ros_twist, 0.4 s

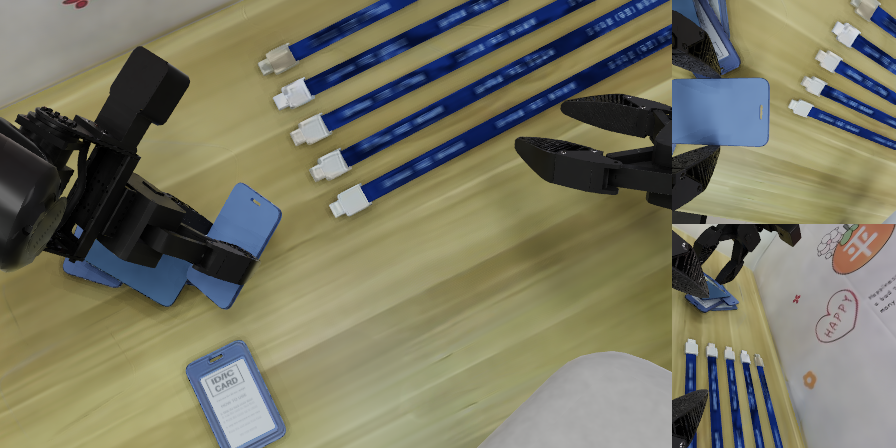R 350 -232 202, 69 56 -45, 23 -77 -60, 88. L 389 55 106, -27 -46 -84, -82 -35 46, 68. Camera 192 41 1020, 18 -9 -98, -44 -90 0

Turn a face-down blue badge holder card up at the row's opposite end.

right_twist: {linear: {x: -0.023, y: 0.075, z: -0.032}, angular: {x: 0.49, y: 0.13, z: -0.02}}
right_gripper: {position: 0.088}
left_twist: {linear: {x: -0.034, y: -0.054, z: 0.027}, angular: {x: -0.45, y: 0.41, z: 0.41}}
left_gripper: {position: 0.056}
